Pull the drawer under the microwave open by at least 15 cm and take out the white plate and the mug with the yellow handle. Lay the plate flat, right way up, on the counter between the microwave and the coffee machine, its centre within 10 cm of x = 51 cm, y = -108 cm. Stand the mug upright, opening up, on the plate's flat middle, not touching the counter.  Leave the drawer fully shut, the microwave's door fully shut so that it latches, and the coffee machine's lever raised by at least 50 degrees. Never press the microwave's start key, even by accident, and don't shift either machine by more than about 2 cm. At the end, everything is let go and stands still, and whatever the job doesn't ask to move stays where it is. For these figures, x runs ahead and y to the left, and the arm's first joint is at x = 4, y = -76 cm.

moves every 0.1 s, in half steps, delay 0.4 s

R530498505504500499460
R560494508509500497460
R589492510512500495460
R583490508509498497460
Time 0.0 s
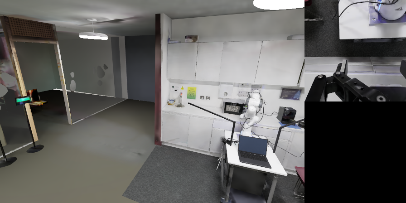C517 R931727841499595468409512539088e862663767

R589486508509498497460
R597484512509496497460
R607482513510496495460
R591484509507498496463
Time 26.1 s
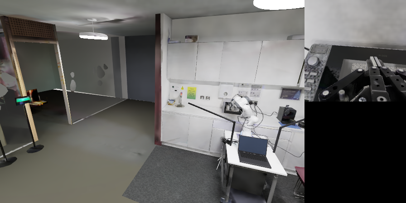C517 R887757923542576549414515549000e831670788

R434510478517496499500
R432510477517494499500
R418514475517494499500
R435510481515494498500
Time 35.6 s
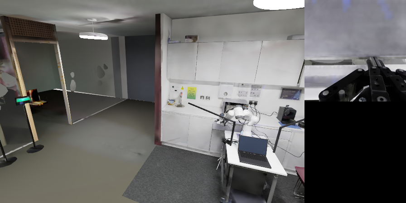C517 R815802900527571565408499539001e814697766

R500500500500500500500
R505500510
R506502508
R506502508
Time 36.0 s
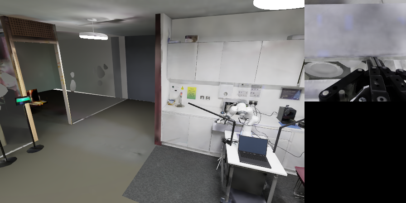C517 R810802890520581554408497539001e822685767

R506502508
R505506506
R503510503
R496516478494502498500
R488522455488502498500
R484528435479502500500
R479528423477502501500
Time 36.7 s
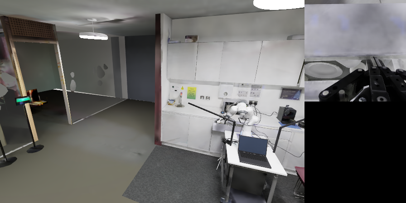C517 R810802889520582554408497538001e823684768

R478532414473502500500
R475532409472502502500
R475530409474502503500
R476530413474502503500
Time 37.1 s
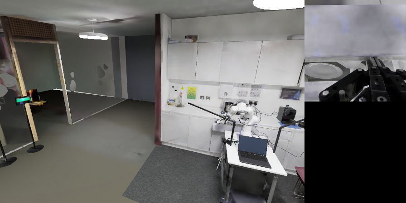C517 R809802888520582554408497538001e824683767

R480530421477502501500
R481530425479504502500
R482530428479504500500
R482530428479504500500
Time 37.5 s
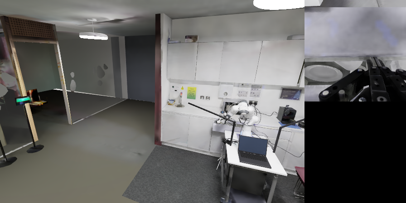C517 R807802884519585550408498538001e827681766

R481530425479504502500
R481530425480504503500
R482530428481504501500e521488492
R485530433481504501500
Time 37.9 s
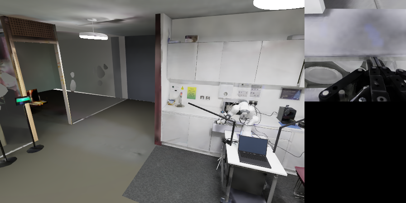C517 R806803881518586548407498538001e829680765

R485530437483504501500
R489530440484504499500
R488530442484504499500
R488530442484502499500
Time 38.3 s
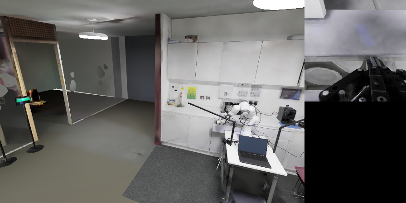C517 R805803879517587547407498538001e830679764

R488530442484502499500
R488530442484502499500
R485530437484502499500
R483530430484502499500
R482530428484504499500
R481530423484504499500
R480530421484504499500
R479532423484504499500
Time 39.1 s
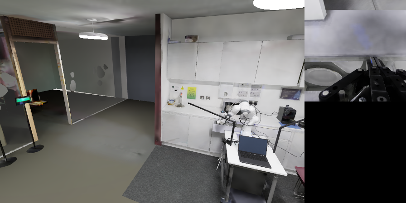C517 R805803879517587546407498538001e830679764

R479532423484504499500
R479532423484504499500
R479532423484504499500
R479532423484504499500
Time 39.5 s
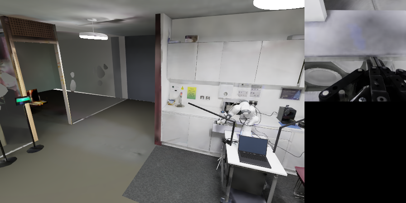C517 R805802878517587546407498538001e831679763

R479532423484504499500
R479532423484504499500
R479532423484504499500
R479532423484504499500
R487526446486504498500
R495520469489504497500
R498508485491504495500
R504496501493504496500
R513464506489504497500
R521430513484504499500
R533416514470502503500
R539418508458498506500
R545440503448496507500
R547456504444496506500
R546466507439496507500
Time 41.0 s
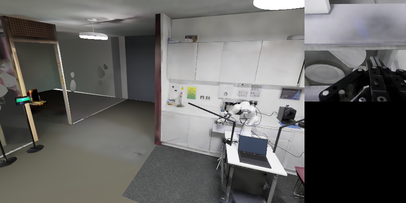C517 R808797881518588543408500539001e833677764

R545468511439494507500
R547468518440494505500
R548466523440494505500
R544464521442496506500
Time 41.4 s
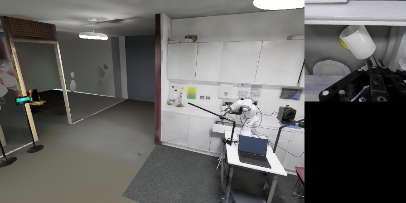C517 R818787884515596524408505538001e841669771

R536464519448496505500
R528466517457496506500
R514472508468498503500
R509474505473498500500
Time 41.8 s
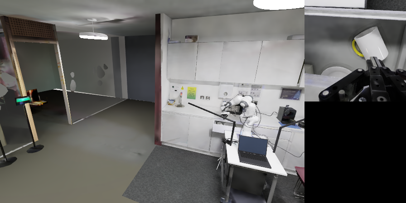C517 R827784887513599497407513534001e846662787

R508476500476498497500
R511476499478498496500
R510476501481498494500
R510476501481500494500
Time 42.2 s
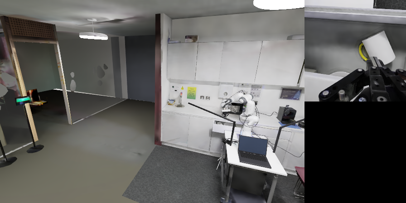C517 R833781891509597479406515530001e855658803

R510476501481502492500
R512474502483502493500
R508476500485504494500
R504480499490504493500
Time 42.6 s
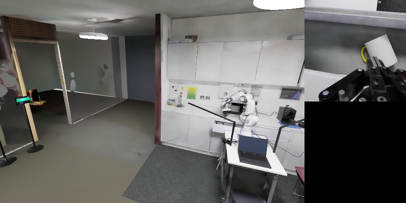C517 R835780892508595471405515526001e861657811

R501482496493504489500
R500482494495502488500
R500482492495502488500
R502480492496502486500
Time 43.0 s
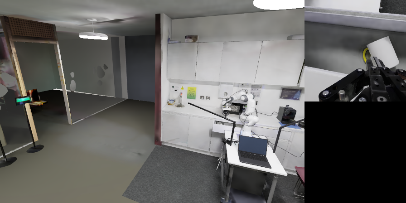C517 R837779893506593465404515524001e867657817

R504484495497504489500
R503490497498504493500
R503496497
hold
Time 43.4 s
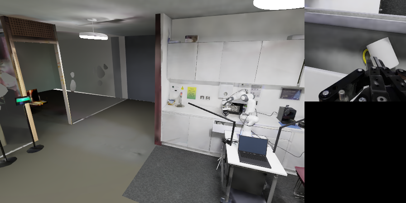C517 R837778893507593463404517524001e869658819

hold
hold
hold
R504506495501500498500e500500500
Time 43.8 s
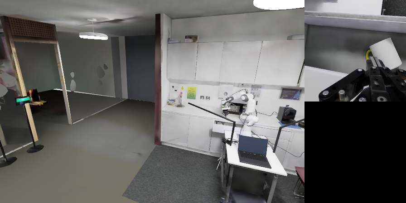C517 R837776892510592462405521525001e869658819

R513516485498498491500e510502509
R523530471495498482500e525504520
R532542457493496475500e547506533
R534548450496496472500e567510541
R531542453503494470500e587512543
R525528466514494473500e604516537
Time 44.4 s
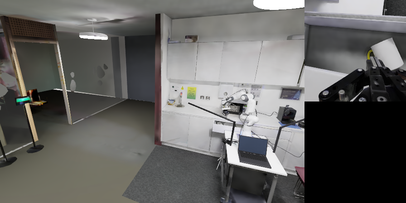C517 R838777891513592462406524525001e870658819

R517512484525494478500e617518529
R508494502536496486500e622520518
R502478515540498491500e619522506
R496470522543498496500e611522498
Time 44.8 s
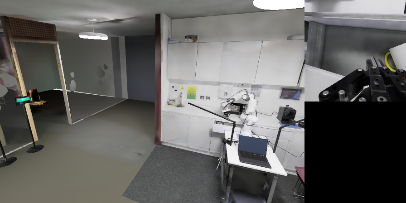C517 R845782886531588463411541522001e877659824

R492468519537500501500e592520492
R492480506526500504500e569516491
R492494493513498504500e542510494
R494506484
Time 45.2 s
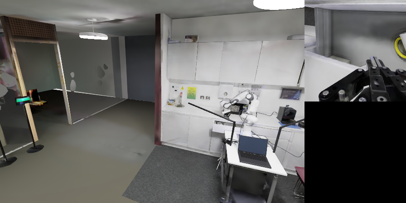C517 R848780889543589481416546528001e891661826

R496512480
R496514478
R496516480
R496516480
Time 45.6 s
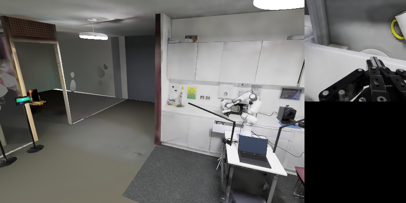C517 R848775894542591495416541536001e902663825

R495514482
R495510490
R495506496
R496502501
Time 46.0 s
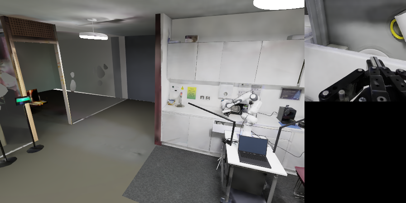C517 R848775893542591495416540536001e903663825

R495502503
R495502503
R497502503
R497502503
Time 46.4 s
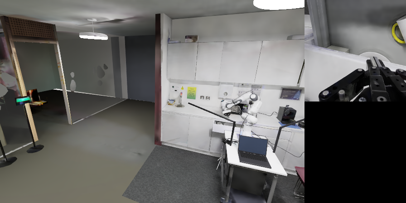C517 R848776890542590495416542534001e903663825

hold
hold
hold
hold
hold
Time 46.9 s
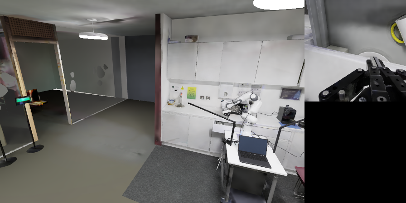C517 R847776891542591495415541535001e903663825

hold
hold
hold
hold
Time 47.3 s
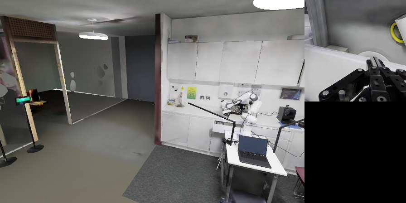C517 R847776891542591496416541535001e903663824

R511528497511500505500
R521554492524498509500
R526558491526498510500
R527568479534498512500
R523572478539498518500
R515558479535498517500
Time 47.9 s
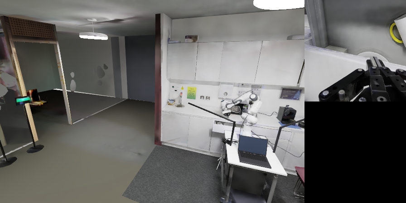C517 R847778891541591497415539535001e903663824

R516562475534498519500
R514566481538498520500
R510554486535500517500
R517562491533498516500
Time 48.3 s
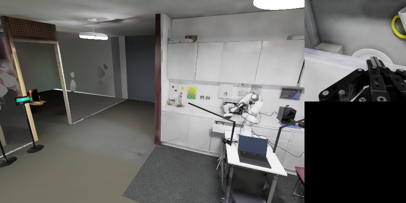C517 R853789891538592511413531539001e907663820

R522568502535494515500
R519562508530494511500
R522562511527494508500
R514554517525494506500
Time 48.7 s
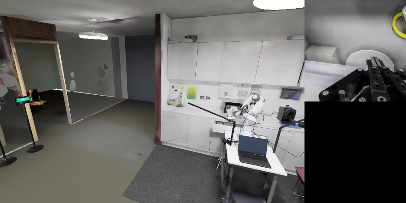C517 R857798889531591527411518542001e910664817

R508548521525494506500
R499532523522494504500
R493524525515496505500
R489520522511498505500
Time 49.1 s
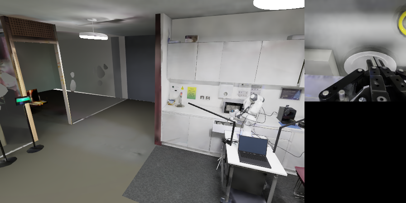C517 R862808889525588540409507541001e906662818

R487520521507498506500
R487516517507498506500
R483516514507498506500e524520530
R482518511507500506500e528524531
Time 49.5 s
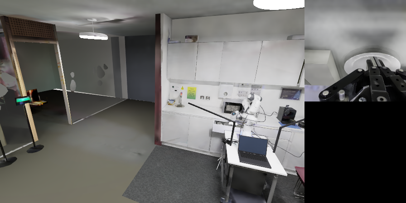C517 R866814892524585547408504540001e901663825

R482520511505500506500
R480520513505500506500
R478518510504498507500
R477514506504498507500
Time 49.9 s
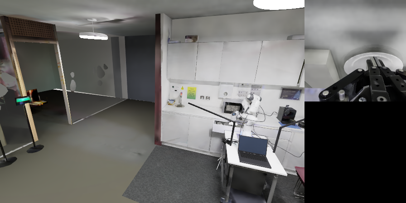C517 R867816894524584548408504539001e901664828

R476512503504498507500
R477510501505498506500
R477508501505498506500
R477508501505498504500
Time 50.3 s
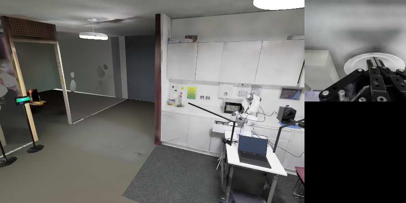C517 R868818895524584548408504540001e903665830

R479508500
R486506498
R492504498
hold
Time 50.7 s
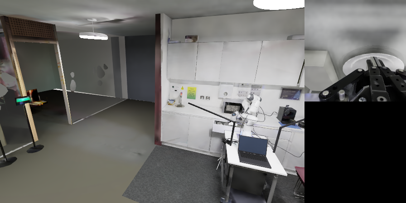C517 R867818896523584549408503539001e905667831

hold
R504498499
R504498499
R504498499
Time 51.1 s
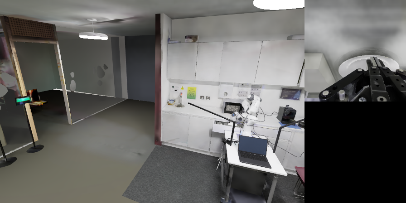C517 R864819896522584550408501539001e907668833

R504498499
R504498499
R504498499
R504498499
R504498499
R504498499
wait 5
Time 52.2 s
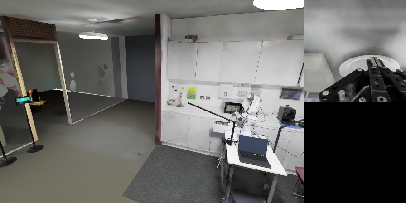C517 R865819896522584550408501539001e907668833

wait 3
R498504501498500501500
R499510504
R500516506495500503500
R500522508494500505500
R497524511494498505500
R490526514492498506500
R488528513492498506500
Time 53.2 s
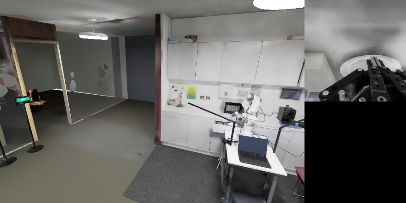C517 R866819895523584550408501539001e907668833

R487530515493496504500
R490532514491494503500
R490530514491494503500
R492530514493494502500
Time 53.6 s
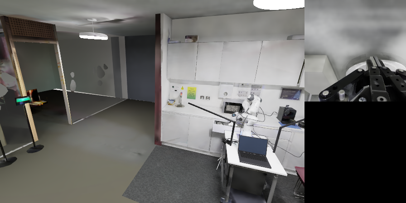C517 R867821896523584548409501541001e908670834

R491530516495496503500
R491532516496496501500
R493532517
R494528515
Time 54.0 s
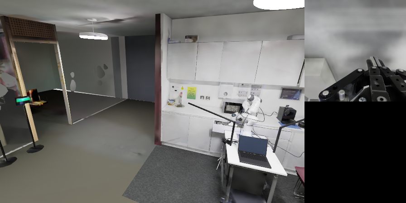C517 R867823897522586547409501541001e911672836

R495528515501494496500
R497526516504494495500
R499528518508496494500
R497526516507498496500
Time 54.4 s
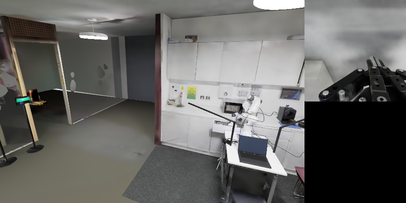C517 R867825898521586546409500541001e913674838

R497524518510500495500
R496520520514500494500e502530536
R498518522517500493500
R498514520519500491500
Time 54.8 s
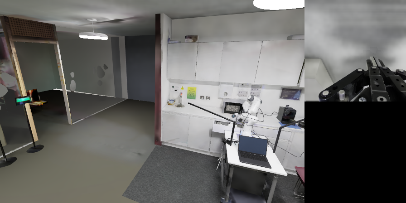C517 R868827900522584550408501539001e914677840

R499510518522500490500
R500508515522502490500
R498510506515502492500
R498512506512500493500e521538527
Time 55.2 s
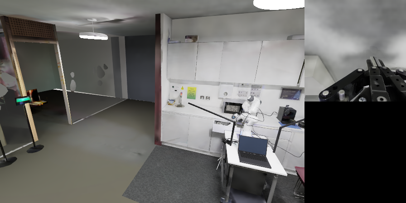C517 R869827903524579556408500539001e914679843

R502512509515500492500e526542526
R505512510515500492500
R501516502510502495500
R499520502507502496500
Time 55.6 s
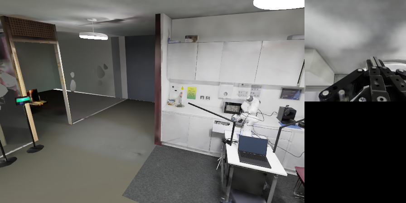C517 R870826906528571565408500539001e913680846

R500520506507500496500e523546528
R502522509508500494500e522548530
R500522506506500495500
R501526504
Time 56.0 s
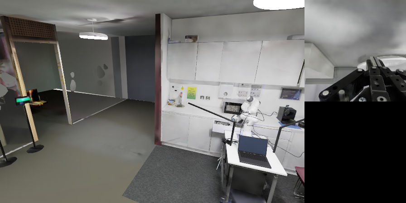C517 R871825909530565570408500539001e915683848

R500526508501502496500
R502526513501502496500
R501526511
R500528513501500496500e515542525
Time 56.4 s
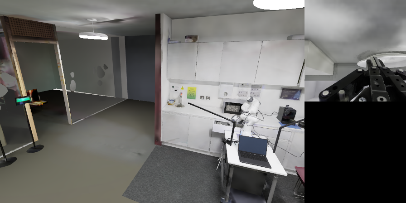C517 R872825910530561573408500539001e917686849

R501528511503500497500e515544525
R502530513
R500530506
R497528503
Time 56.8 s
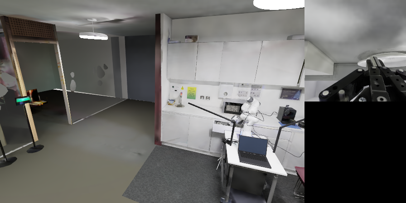C517 R873826912531560574408500539001e918687850

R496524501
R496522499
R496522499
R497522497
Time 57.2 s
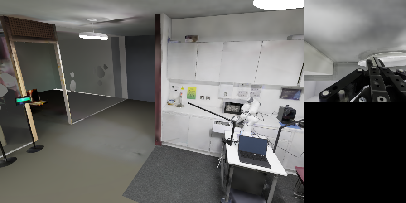C517 R873827914531558575408499539001e919689851

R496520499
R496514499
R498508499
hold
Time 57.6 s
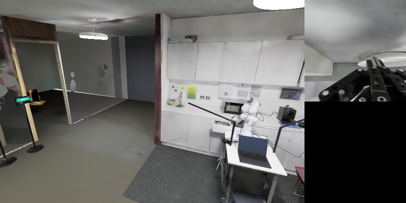C517 R873828914531558575408499539001e919690852

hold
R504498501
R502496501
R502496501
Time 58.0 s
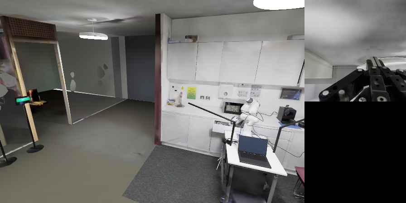C517 R872830914532558575408500539001e920693854

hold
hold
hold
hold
